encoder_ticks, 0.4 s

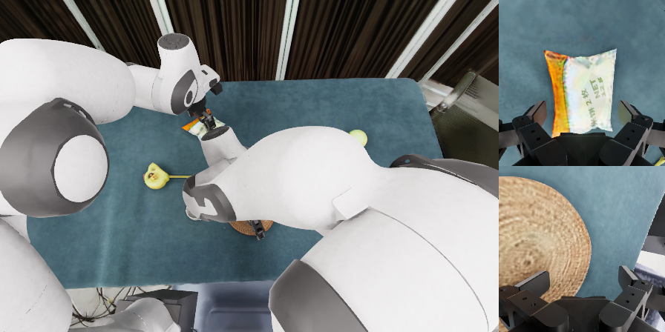R joints 34 24 4 -131 1 121 48, 283 -16 24, -48 -31 -82, -68 -45 57, 85. L joints 7 35 -13 -110 9 142 -15, 612 186 40, -4 -2 -100, -66 -75 4, 85. Camera 157 -11 818, 37 3 -93, 8 -100 0
2438,2323,2089,554,2063,3423,2599,85,2127,2443,1900,796,2153,3661,1881,85

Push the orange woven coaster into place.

2435,2262,2088,541,2065,3375,2595,50,2127,2453,1900,799,2151,3674,1878,85
